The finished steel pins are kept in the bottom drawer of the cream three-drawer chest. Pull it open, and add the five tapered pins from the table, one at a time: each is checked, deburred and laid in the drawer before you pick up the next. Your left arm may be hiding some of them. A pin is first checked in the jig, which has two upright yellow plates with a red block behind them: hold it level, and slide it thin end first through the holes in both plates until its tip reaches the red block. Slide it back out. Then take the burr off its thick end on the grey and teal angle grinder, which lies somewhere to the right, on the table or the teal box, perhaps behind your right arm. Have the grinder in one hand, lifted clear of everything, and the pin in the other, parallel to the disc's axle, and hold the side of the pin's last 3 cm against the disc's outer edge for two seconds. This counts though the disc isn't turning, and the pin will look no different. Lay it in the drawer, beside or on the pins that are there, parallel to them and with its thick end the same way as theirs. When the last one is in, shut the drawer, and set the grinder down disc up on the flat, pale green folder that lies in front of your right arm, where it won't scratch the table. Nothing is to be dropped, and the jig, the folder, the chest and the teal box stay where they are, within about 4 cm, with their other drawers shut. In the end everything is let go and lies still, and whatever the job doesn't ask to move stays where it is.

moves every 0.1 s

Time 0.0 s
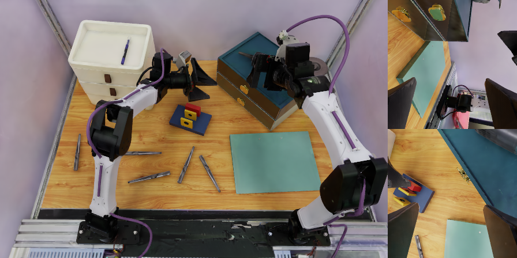C560 R553678400471557577595528515086 L514699407595522520525404489086

R502499504499496494500 L496493490503498503464
R505497507498492487500 L491487480506496506464
R506495510498490484500 L486478469509494509474
R506491510500489483500 L483459465515493509500
R507492506500489483500 L483447464520493509500
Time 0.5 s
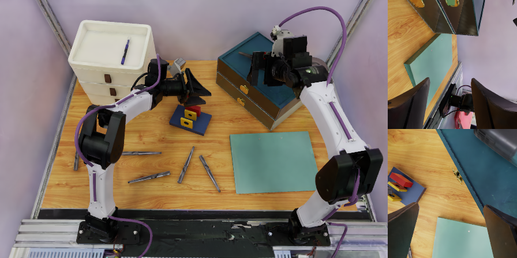C560 R553678402471562573596519522086 L510701399592531525534406493050

R506494503500491486500 L489456473518495507500
R507494504499491486500 L487468474516494509500
R508495505499491485500 L481480474514493511500
R508493507499490484500 L476487471512493512500
R508493507499490483500 L469482475515493513500
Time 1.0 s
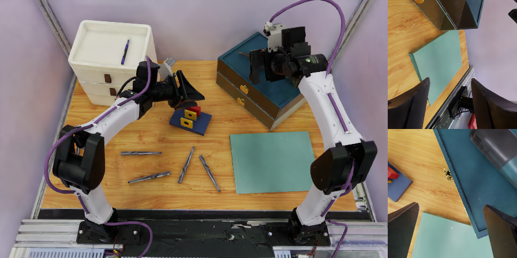C560 R555676405474568569594503533086 L502689387584537539546414481050

R509494506499489482500 L464478481517493512500
R509495506499490483500 L460484485516492513500
R508495505498489483500 L455491490515492513500
R507495504498490483500 L451496495514492513500
R506495504498489483500 L449498497514492513500
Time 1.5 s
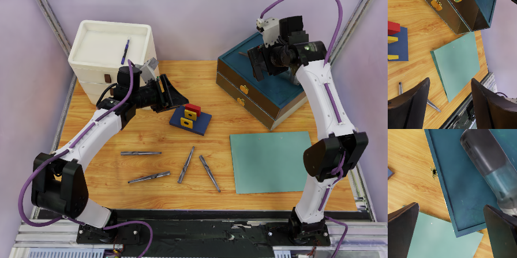C560 R558675409479573565589487543086 L487684382575541553560425473050

R504497501498491486500 L462498496511495511500
R504497501498491486500 L463498496512495511500
R505497502498491486500 L462498497513495511500
R505495504498490484500 L455501497514494512500
R504496503499492488500 L466498498512496510500
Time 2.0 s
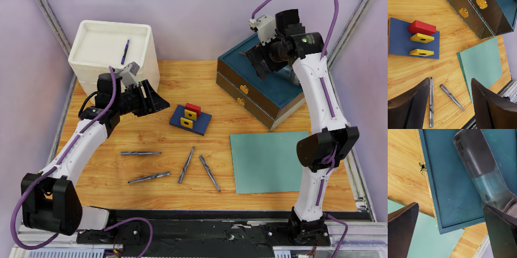C560 R560674411484576562583476551086 L473686381565544562570434472050

R507499501498491487500 L466500501513496510500
R510501500497491486500 L467504502513496511500
R512499504498490484500 L461509503514495512500
R516501506498489483500 L458509508516493513500
R521505504497489482500 L460508513519494513500
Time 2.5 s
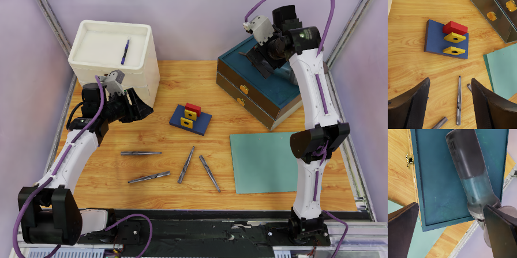C560 R562675414490580560571464560086 L457693380553546571581447474050

R523506503497489482500 L463509514520494513500
R527507503497490483500 L465512518520495514500
R530507505498490483500 L466512520520494514500
R532507507499490483500 L468511523521494514500
R525507505498492487500 L476505521518496511500
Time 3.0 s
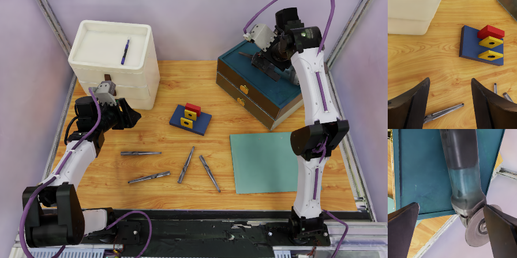C560 R571679415498584555556456570086 L444704383540543581589462476050

R520503506500493489500 L476509522517496511500
R516496507503494491500 L474510523518495511500
R516499507502494491500 L470516525519494513500
R515498505502495492500 L475511521516495511500
R514491505503496493500 L475508523517495511500
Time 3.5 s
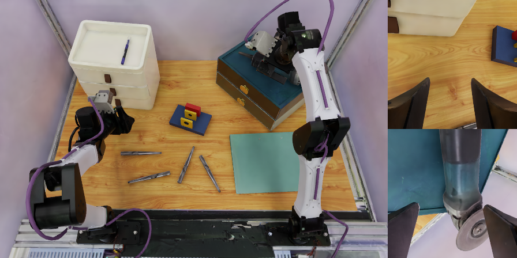C560 R576683416502585552546453575086 L435716387531540586594474479050

R513490505504496494500 L474504524519495512500
R511490504504497494500 L471509525520494513500
R510491504504497495500 L475508520517495511500
R509490502504498496500 L477501520517496511500
R507486501504499497500 L480493520518496510500
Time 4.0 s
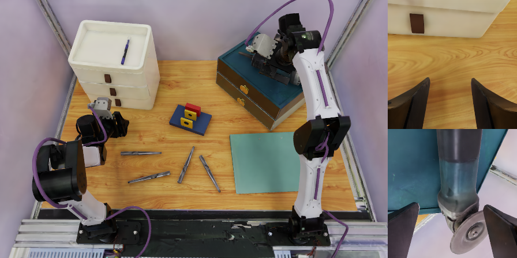C560 R579685417504586551541452577086 L427726391522534591597485483050

R507484501505499498500 L481492519517497510500
R506482500505499498500 L484495515515497508500
R506483500505500499500 L486493513513497508500
R506483500505500499500 L488490512512498507500
R505483500505500499500 L490490510511498506500
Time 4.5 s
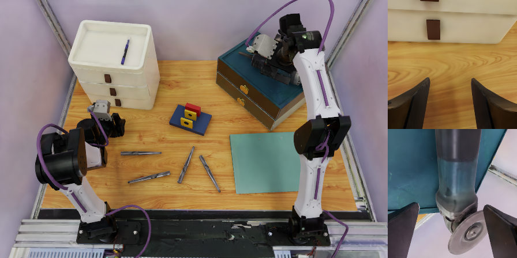C560 R579685418505586552540451577086 L422729395517528595599493485050

R505484500505500499500 L490491509510498505500
R504484499504500499500 L491493509509498505500
R504485499504500499500 L491495508508498505500
R503487499503500499500 L493493507508498505500
R502490499 L494491506507499504500
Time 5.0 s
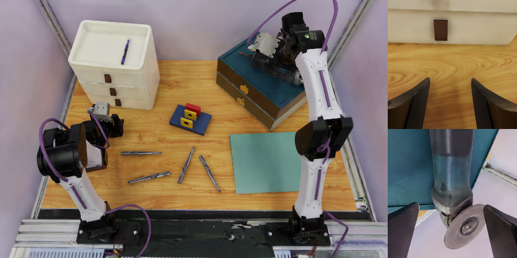C560 R580683418505584554540449576086 L420731396514525596599496486050

R501494500 L495488505507499503500
R500497501 L496488505506500503500
L497490504505500503500
L498491504505500503500
L498491504504500502500
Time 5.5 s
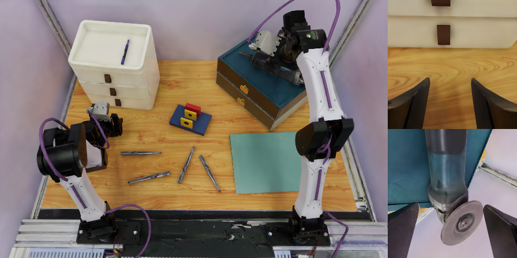C560 R581681418506583556539447575086 L419730396513523596599498487050

R500504499 L499494503503500501500
R500504499 L499497502
R500504499 L499498501
R500504499
R500504499
R500504499
R500504499
R500504499
R500504499
R500504499
R500504499
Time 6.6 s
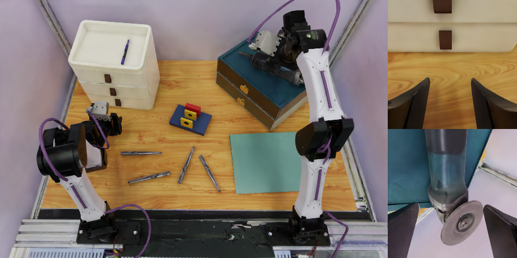C560 R581681418506583556539447575086 L419728397513520597599500487050

R500503500
R500502500
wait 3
R501506504 L500503506
R502510507 L500505511499500500500
R503519513500501500500 L500510521498500500500
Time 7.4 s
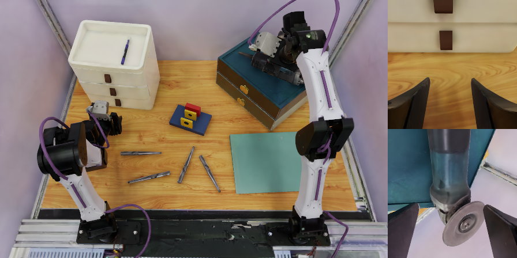C560 R581682418506584554540448576086 L419729399513521597599499487050

R504526518501502500500 L499512528497499501500
R503530523 L498514531496499501500
R503531525502503500500 L500514528496499501500
R503525523502502500500 L503513521496500501500
R503521521503502500500 L505511517497500501500
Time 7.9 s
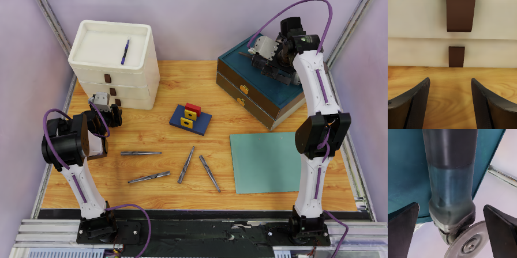C560 R583691422507584553541449576086 L416733409512523597599499488050

R502518517502502500500 L506508514
R502516515502502500500 L506505515
R501514513 L505503511
R501512512 L505503510
R501510510 L505503510
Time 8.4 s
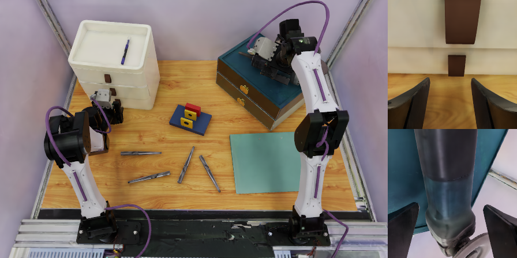C560 R583694425508584554541448575086 L417734413512524596599499488050

R501511509 L506502511
R501512509501502501500 L506502512
R501512509 L506502510
R501511508 L506502507
R500511507 L506503504
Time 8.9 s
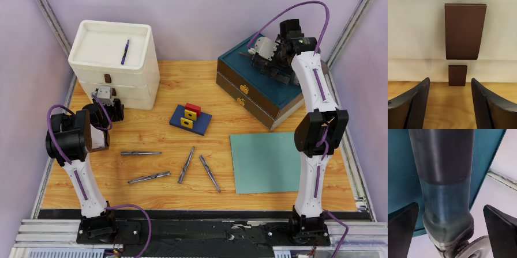C560 R584695426508583555541447574086 L417734416512524596599499488050

R500511506 L506502503
R499510505 L505502503
R499509505 L505501503
R499509504 L504501503
R500506504 L503500502
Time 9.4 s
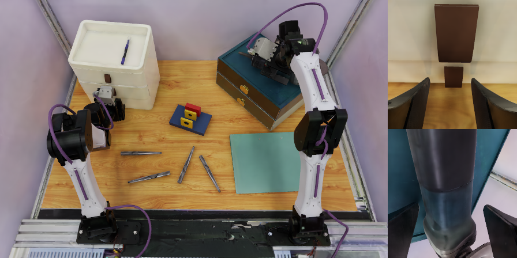C560 R583697427508583555542448574086 L418735416512525596599499488050

R500502502
hold
R500497500
R500497500
R500497500
R500497500
R500497500
R500497500
R500497500
R500497500
R500497500
R500497500
R500497500
R500498499
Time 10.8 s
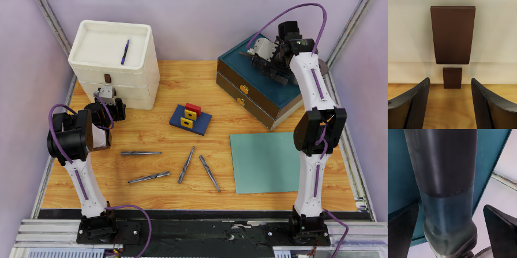C560 R583697428508583555543447573086 L419735416512525596599500488050

hold
hold
hold
L499500500499500500460
L499500500500500500460
L500500500500500500461
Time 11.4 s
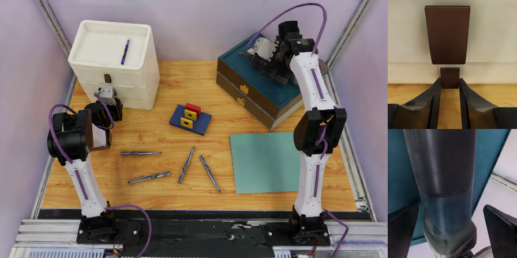C560 R583697428508583555543447573086 L419735416513525596599500487020

L498500500500499500481
L498500500500499500481
L498500500500499500481
R500498500 L497500492
R501499501 L496500484
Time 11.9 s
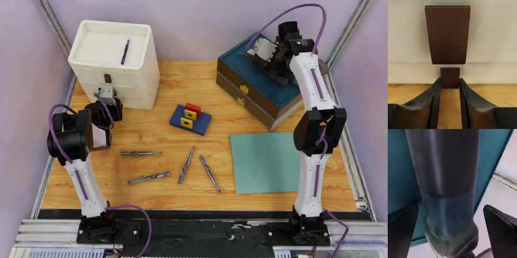C560 R583698428508583554543448574086 L419735416513525596599500487020

L494500469
L493501455
L495500460
R501500501 L495500459
L495500458
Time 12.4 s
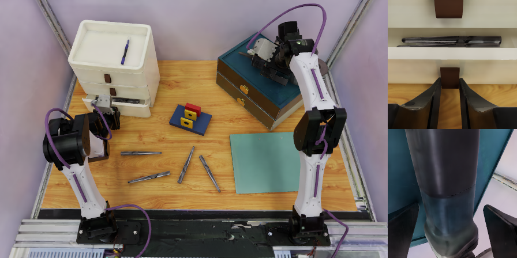C560 R583698428508583555543448574086 L418735405512525596599500487020

L496500464
L496500463
L497499466
L496499463
L497499471
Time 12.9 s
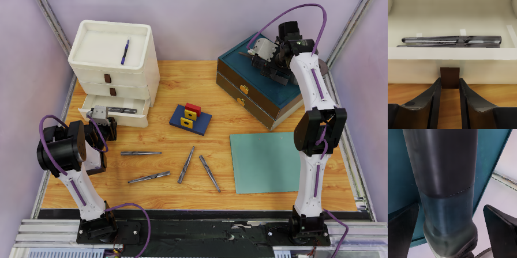C560 R584698428508583555543447573086 L416735395512525596599500487020

L498499476
L498499479
L497499477
L497499478
L498499480
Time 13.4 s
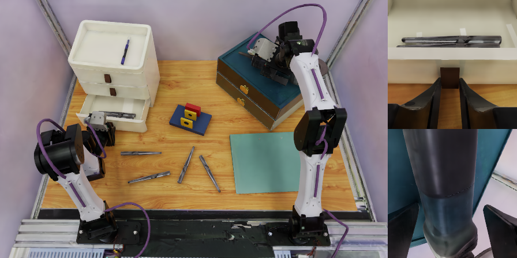C560 R584698428508583555543447573086 L416735388512525596599500487020

L498499481
L498499482
L498499482
L498498484
L499498487
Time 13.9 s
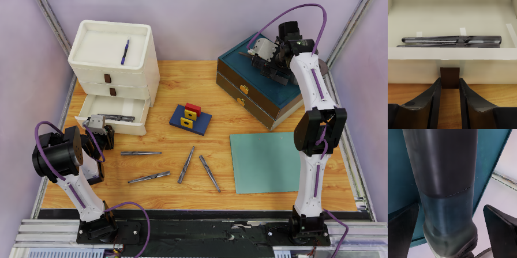C560 R584698428508583555543447573086 L415735385512525596599500487020

L499499489
L500498491
L499498491
L500498491
L500498493
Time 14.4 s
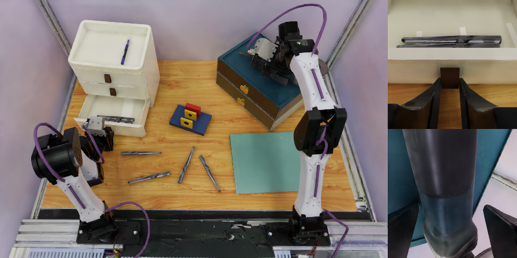C560 R584698428508583555543447573086 L415735383512525596599500487020

L500498496
hold
hold
hold
L501498501
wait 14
R500500500499500500460
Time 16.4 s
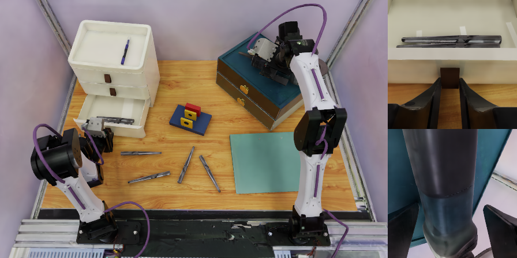C560 R584698428508583555543447573081 L415735382512526596599500487020

R500500500499500500460
R500500500500500499460
R501499502501501499460
R501499502501501499460
R501499502501501499460
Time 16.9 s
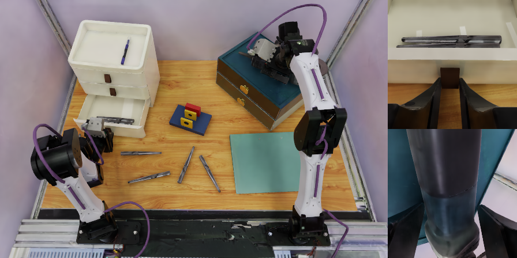C560 R584698427507584554543448574071 L415735382512526596599500487020

R500489498 L500501501
R499478494501500500490 L500502501
R499466486 L499502500500500500519
R499455478 L499502498500500500519
R499447473505503501490 L499502497500500500517
R499440471509505503490 L499505495500501503500
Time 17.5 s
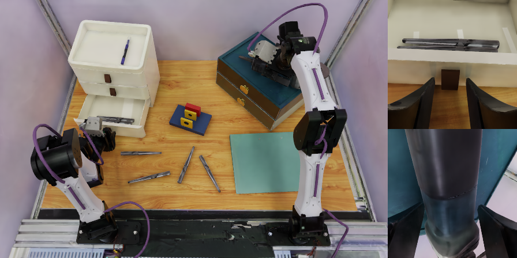C560 R583698422507588547544455578071 L415733383512523597599495489037

R499438466513510508490 L499506489497502505500
R498436460516515512490 L498507484495502506500
R497434458519519515490 L498506479492503506500
R497434462522522517490 L499508475488504506500
R497432470526523517490 L501512471482504506500
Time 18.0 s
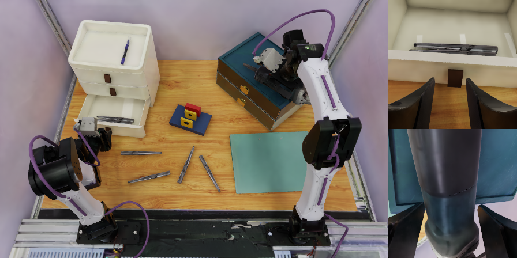C560 R582697402505592539561467572071 L413726379509521597600496492037

R497430479530523518490 L502516468477505507500
R496428487533524518490 L507523467474508508500
R495428492534523518490 L509530468472511508500
R495428498536523518490 L514535475472518510500
R494429500536523518490 L518533480475523512500
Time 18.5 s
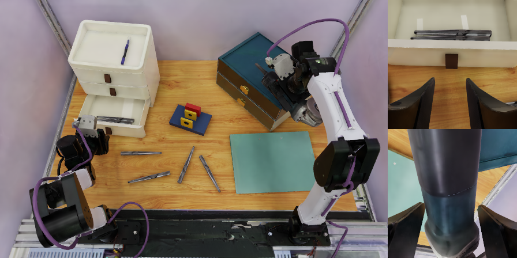C560 R581693387501591541583476550071 L414723372512537592599500487037

R493432502536523518490 L521530483478527513500
R492435503535523518490 L524526483481530514500
R491438506535522518490 L525521485483531514500
R490439508535522519490 L528518486485533515500
R489440510536522519490 L530517486485534514500
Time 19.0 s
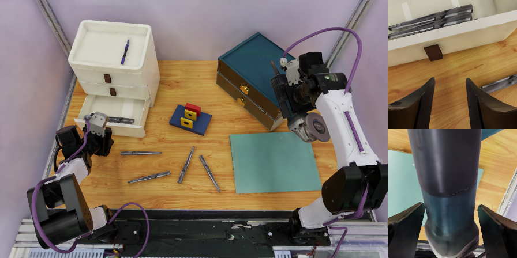C560 R580691376500588547596487524071 L419726371527553580593509463037

R489440512536522519490 L530518485485534514500
R488439513536522519490 L529520484484534513500
R489439515536523519490 L528520482484535512500
R488439516537523519490 L528520481484535512500
R487440516537523520490 L528518480484535512500
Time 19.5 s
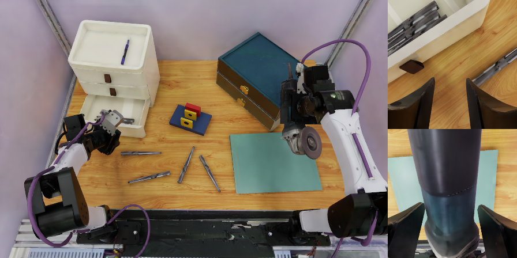C560 R578690368501585552600500499071 L425726371539566565578514439037

R487440516537522520490 L529517480485535511500
R487440516537523520490 L527517479485534511500
R487439518538523520490 L524518479485533512500
R486439519538523521490 L522518478484533513500
R486438520538523522490 L521516478484533513500
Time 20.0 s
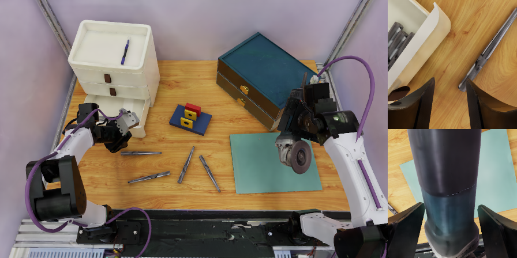C560 R575690358504581558594516471071 L435727370547578541551514415037

R486437520538524522490 L520515478484533513500
R487437521539524522490 L519515477484533512500
R487438520538525523490 L519515476483534512500
R488440520538525523490 L516515476484531511500
R488441522538526524490 L513514476485528509500
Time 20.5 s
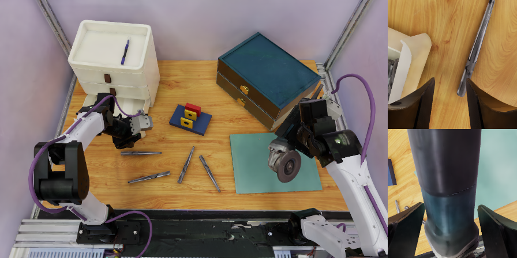C560 R572689352508577564583530453071 L441728369545586521526510404037

R489446525537526525490 L509513476486523507500
R490450527537527526490 L507512477487521506500
R492455533536528526490 L506511479488518505500
R492458539537528527490 L506510480489516504500
R492460547539529528490 L504510482490514502500
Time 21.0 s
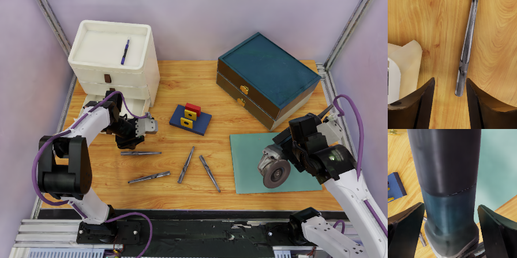C560 R570696347515575564563543435071 L444729367541590510512506401037

R491461553541529529490 L503510483491513501500
R491450553541524524490 L503510484491512501500
R491438552540518520490 L503509484492511501500
R491427550540513517490 L503508485493510501500
R492424550539511515490 L502505487495508500500
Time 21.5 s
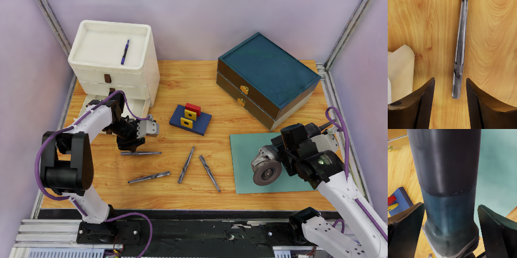C560 R570703349519574565547551428071 L444731365541591503506501400037

R492427547537510513490 L501502490496506500500
R493429544536509512490 L500500494498504500500
R493431542534508512490 L501499497
R492434540532506511490 L501499498
R491453545531510515490
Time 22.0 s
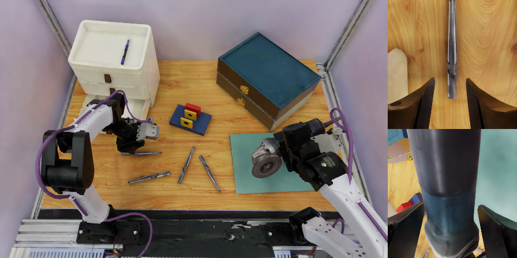C560 R571697352521567571540561432071 L444731364541591499501498400037

R489475548529513518490
R488496549526515521490
R488513545521514520490
R488520539516512518490
R489510532515508515490
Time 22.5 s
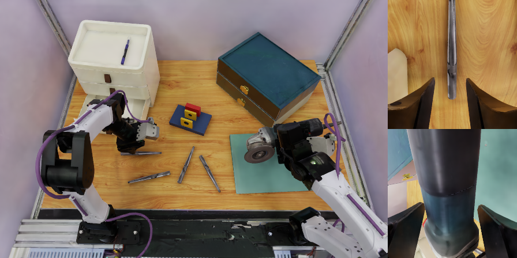C560 R570702360526561575520572434071 L444731364541591499501498400037

R490499531517507515490
R490491532520507514490
R490490533520507514490
R491494531518507512490
R492497527516506511490
